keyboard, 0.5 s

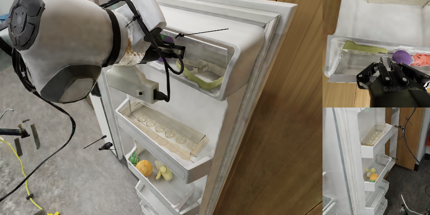R 37 211 464, 59 45 68, -78 8 62, 22. Camera 915, -2 65 76, 100 3 0

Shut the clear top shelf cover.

> a35 r25 s23 i2 e2 x1
